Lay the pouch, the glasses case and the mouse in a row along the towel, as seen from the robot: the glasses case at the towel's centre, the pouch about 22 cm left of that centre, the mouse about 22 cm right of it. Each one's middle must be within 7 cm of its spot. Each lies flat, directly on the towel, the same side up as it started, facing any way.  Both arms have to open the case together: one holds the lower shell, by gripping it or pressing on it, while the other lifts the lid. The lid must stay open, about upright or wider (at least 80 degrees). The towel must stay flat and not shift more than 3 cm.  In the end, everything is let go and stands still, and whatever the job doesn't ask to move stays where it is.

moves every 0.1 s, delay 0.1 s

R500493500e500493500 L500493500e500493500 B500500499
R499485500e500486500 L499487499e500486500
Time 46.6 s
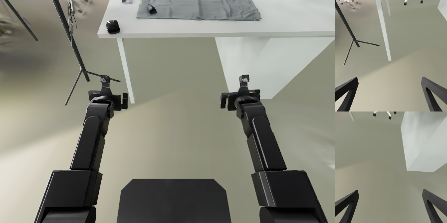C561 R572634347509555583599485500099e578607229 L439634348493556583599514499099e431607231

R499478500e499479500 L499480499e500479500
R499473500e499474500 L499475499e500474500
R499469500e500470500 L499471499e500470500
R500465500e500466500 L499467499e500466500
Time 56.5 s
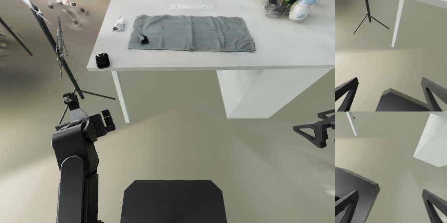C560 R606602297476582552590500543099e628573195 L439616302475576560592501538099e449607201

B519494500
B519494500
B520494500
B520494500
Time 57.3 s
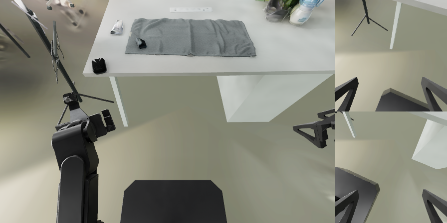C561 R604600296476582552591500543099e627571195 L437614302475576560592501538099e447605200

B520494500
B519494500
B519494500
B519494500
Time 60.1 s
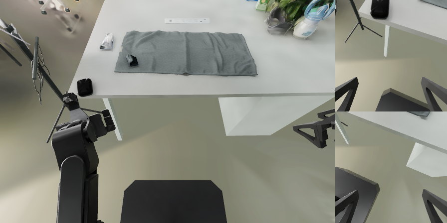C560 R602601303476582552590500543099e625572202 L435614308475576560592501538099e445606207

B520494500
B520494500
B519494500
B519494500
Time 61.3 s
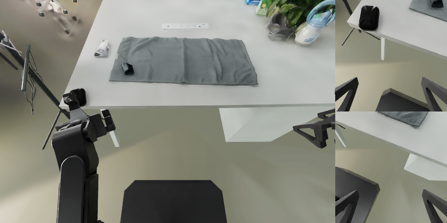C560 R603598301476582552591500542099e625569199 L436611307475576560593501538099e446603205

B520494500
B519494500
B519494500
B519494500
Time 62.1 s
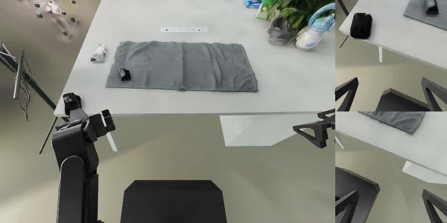C560 R607605303476582552590500543099e629576201 L439619308475576560592501538099e450610206

B520494500
B520494500
B520494500
B519494500
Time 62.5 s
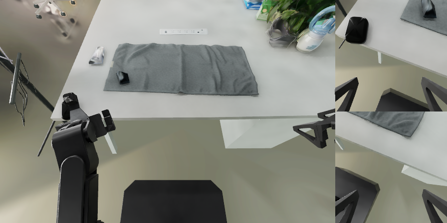C561 R602602299476582552591500542099e624573197 L434615305475576560593501538099e444607204

B519494500
B519494500
B519494500
B520494500
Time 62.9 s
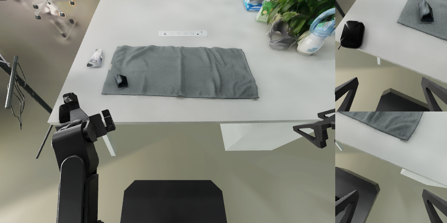C560 R604604298476582553591500541099e626576196 L437618305475576560593501537099e446609203

B520494500
B520494500
B520494500
B520494500
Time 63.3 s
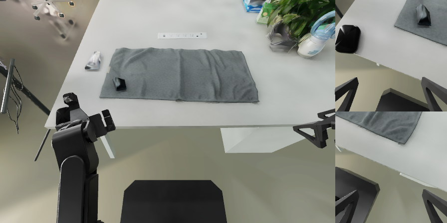C560 R605601298476582552590500543099e628572196 L438615303475576560592501538099e448606201

B520494500
B520494500
B519494500
B519494500
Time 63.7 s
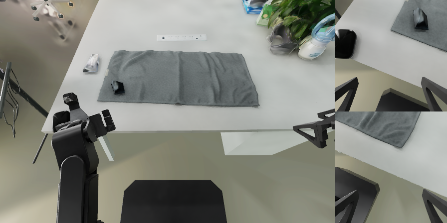C561 R605602298477582553591500541099e625573196 L438616307476576560593501536099e446607205

B519494500
B519494500
B520494500
B520494500
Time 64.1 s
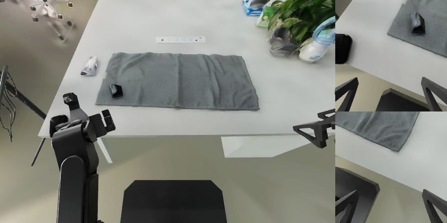C560 R604602301477582553591500541099e624573199 L437616310476576560593501536099e445607208

B520494500
B520494500
B520494500
B520494500
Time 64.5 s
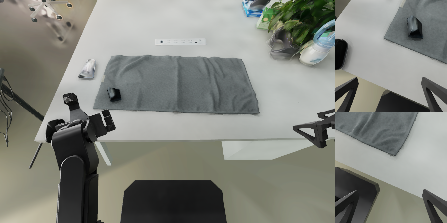C560 R605600296476582552590500543099e628571194 L438613301475576560592501538099e449605199

B520494500
B519494500
B519494500
B519494500
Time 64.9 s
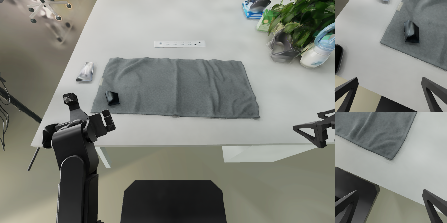C560 R602600297476582552591500542099e624571195 L435614304475576560593501537099e444605202

B519494500
B520494500
B520494500
B520494500
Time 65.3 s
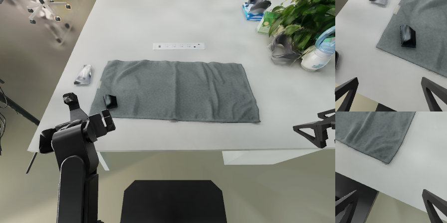C560 R601602300476582552591500542099e623573199 L434615307475576560593501538099e444607205

B520494500
B520494500
B520494500
B520494500
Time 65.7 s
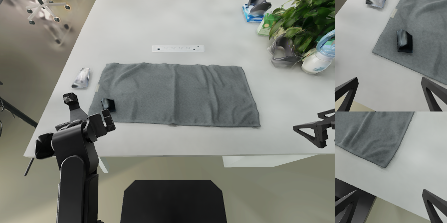C560 R602602297476582553591500541099e624574195 L435616304476576560593501537099e444608203

B519494500
B519494500
B519494500
B519494500
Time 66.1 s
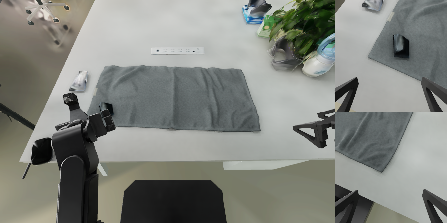C560 R604600298477582553591500541099e625571196 L437614306476576560593501537099e445605204

B520494500
B520494500
B520494500
B520494500
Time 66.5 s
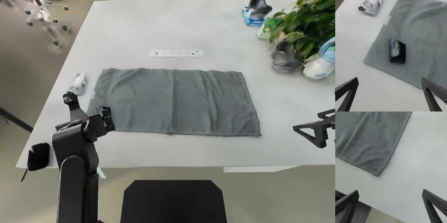C561 R606601299476582552591500542099e628573197 L439615306475576560593501538099e448607204

B520494500
B520494500
B519494500
B515496500
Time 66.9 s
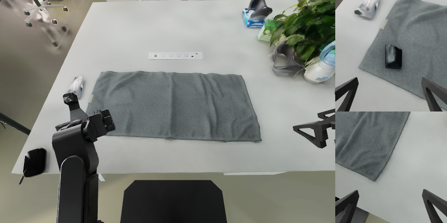C560 R603601299476582553591500541099e624572197 L436615307476576560593501537099e444606205

B510497500
B505498500
hold
hold
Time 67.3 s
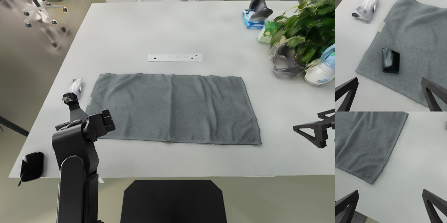C561 R602603297476582552590500543099e625574195 L435617302475576560592501538099e445608200

hold
L498512505500500499494
L497526510501501499494
L494542514498501499488
L490547518496501500488
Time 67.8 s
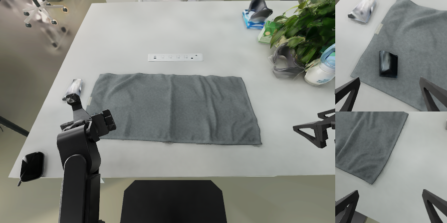C561 R602603297476582552590500543099e625574195 L435623306477575562593498537089e445608202

L486540522497501501488
L486534521497500501491
L489526511497499500494
L493519503
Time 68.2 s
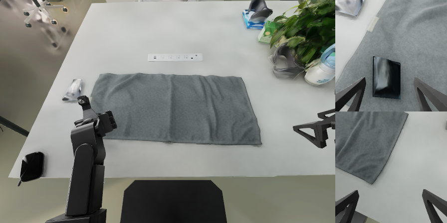C561 R602603297476582552590500543099e625574195 L432636314477576561593499536074e443609206

L494510499
L495505499
L495503500
L496503500
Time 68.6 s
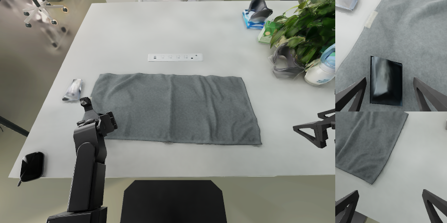C561 R602603297476582552590500543099e625574195 L432638313477576561593499536074e443609207

L496502500
L498500501e494499501
hold
hold
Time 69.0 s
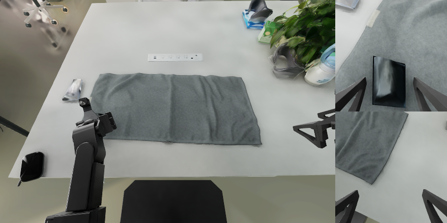C561 R602603297476582552590500543099e625574195 L430638313476576560593500537074e442609207

L504500500
L503499500
L503499500
L502499500
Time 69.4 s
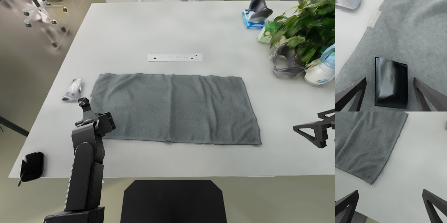C561 R602603297476582552590500543099e625574195 L430638313476576560593500537074e441609207

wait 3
L501501500
L501503500
L501503500
L500503499
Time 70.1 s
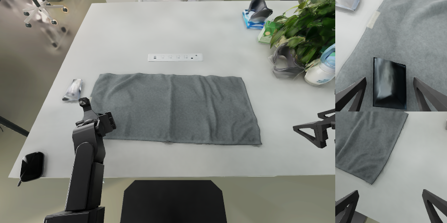C561 R602603297476582552590500543099e625574195 L431638314476576561593500537074e441609207

L500503499499500500494
L500502499499500500494
L500503499500500500488
L500502499500500500488
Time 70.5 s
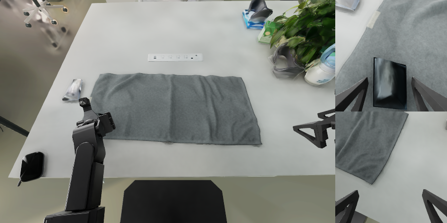C561 R602603297476582552590500543099e625574195 L430638314476575561593500537060e441609207

L500503498499500500488
L500502498499500500488
L500502499499500500488
L500501499499500500488
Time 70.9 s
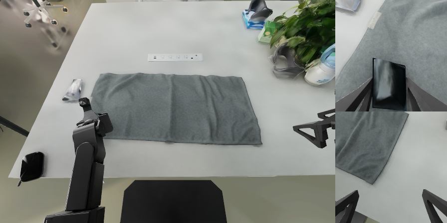C561 R602603297476582552590500543099e625574195 L430638314476575561593500537050e441609207

L500501499499500500494
L500501499500500500494
L500501499500500500494
L500500500500500500504
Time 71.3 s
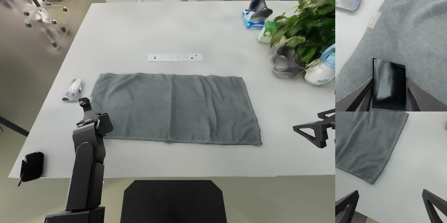C561 R602603297476582552590500543099e625574195 L430638314476575561593500537050e441609207

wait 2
L500487500
L500475500
L508463503502503500500
L514452507505507502500
L531456511506513502500
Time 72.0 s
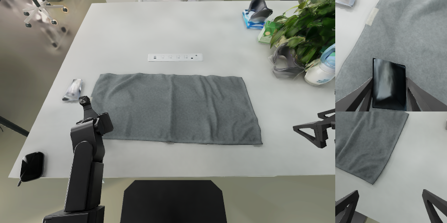C561 R602603297476582552590500543099e625574195 L435633312481580557594499533050e441609208

L543464513506518502500
L554474513505522501500
L555477513505523501500
L556478512505523501500
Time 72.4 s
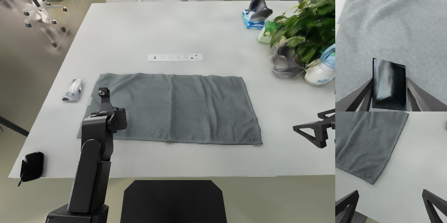C561 R602603297476582552590500543099e625574195 L456628315498579561600500504050e441609212

L556478512505522500500
L557480511504523499500
L557482512504523499500
L556487512503522501500
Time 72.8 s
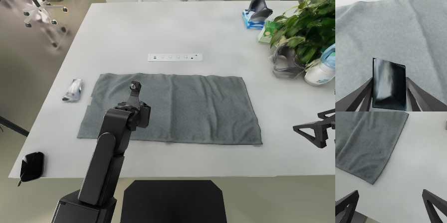C561 R602603297476582552590500543099e625574195 L480623319519577561596499470050e441610221

L558491510502522500500
L560494510502522499500
L562495510502522499500
L564496510501523499500
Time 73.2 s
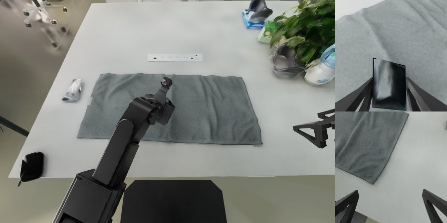C561 R602603297476582552590500543099e625574195 L503624322537578551581501441050e443609235

L564497511501523498500
L563497511501522498500
L563499509501522499500
L564498509501522499500
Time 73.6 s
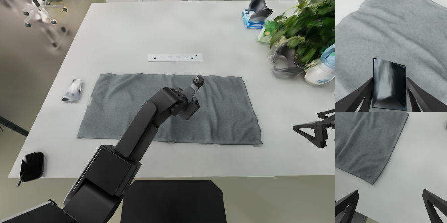C561 R602603297476582552590500543099e625574195 L531626325554577534553500415050e450604256

L564498509501522499500e524475556
L555504509501519499500e521473552
L543512508502517502500
L527522503499510501500
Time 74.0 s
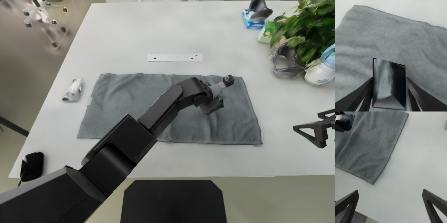C561 R602603297476582552590500543099e625574195 L549628329561576521531501405050e457597270

L516526500499505501500
L507520500
L504512501
L507500502e499493509
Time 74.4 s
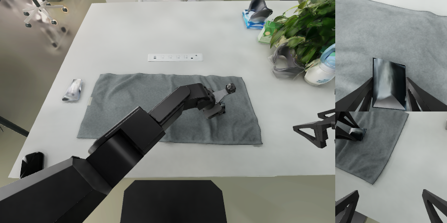C561 R602603297476582552590500543099e625574195 L552638328562577517528499404050e460594275

L505499501e498493509
L501500499502501501526
L498499502501500500526
L498496502501500499517
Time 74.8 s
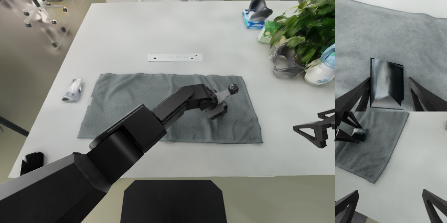C561 R602603297476582552590500543099e625574195 L554638328562577517527499404072e461593277

L497496502
L493487501e488496505
L489477501e482496505
L475471503504501501500
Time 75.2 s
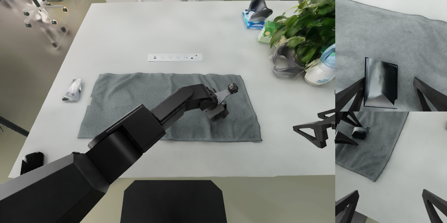C561 R602603297476582552590500543099e625574195 L551637327560579515527497404074e456593277

L471463504504500498500
L460467506504496497526
L450476505503493497526
L442486503503490498514
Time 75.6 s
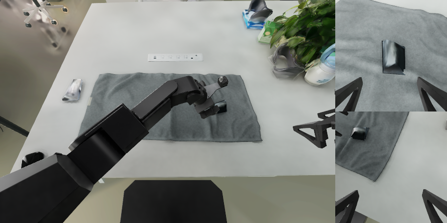C561 R602603297476582552590500543099e625574195 L537629329559578519532499405098e445594274

L440488504503488498500
L441487503503487497500
L442487504503486498500
L442487503503487499500
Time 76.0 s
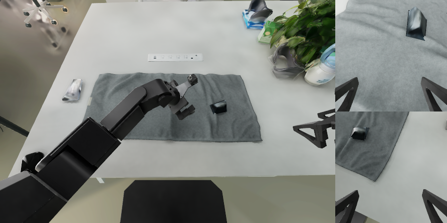C561 R602603297476582552590500543099e625574195 L512629330554578531551499414099e428596263

L442487503503487498500
L440487504503486499500
L439488503503486499500
L441487504503487499500
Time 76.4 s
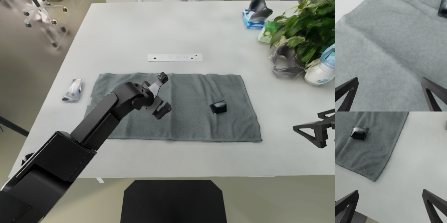C561 R602603297476582552590500543099e625574195 L487629332547578541567499426099e415595252

L441488504503487500500
L441488504504486500500e476493472
L441488503503486499500e478493472
L441489503503486499500
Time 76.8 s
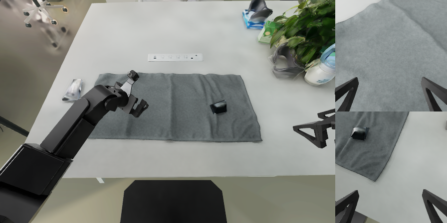C561 R602603297476582552590500543099e625574195 L463629333538578550581498442099e405592242

L439488506503486501500
L439489504502487501500
L439490505503487500500
L436494504502485501500
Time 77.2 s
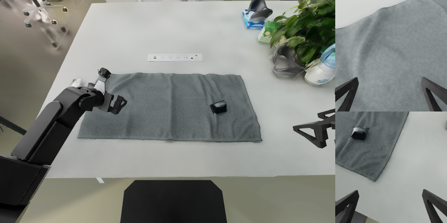C561 R602603297476582552590500543099e625574195 L440626335528576558591499458099e398589235

L435496503500485502500
L437495503501486501500
L435494505502485501500
L436496503500485501500
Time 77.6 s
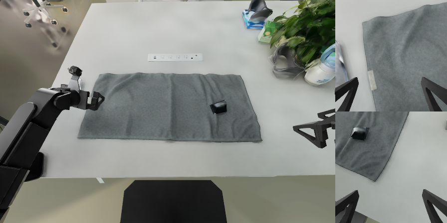C561 R602603297476582552590500543099e625574195 L415626337514576563598499478099e393585230

L439496503500486501500
L448494504501488501500
L455493504501490501500
L476492503502495501500
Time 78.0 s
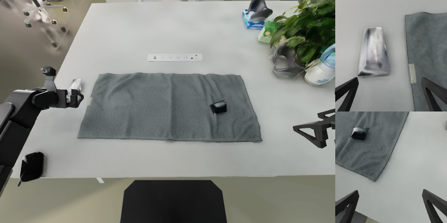C561 R602603297476582552590500543099e625574195 L394628336503578563600499496099e390582229

L490490504502498501500
L498489505
L499489505503501501500
L499489505503501501500
L498490504
L498490504
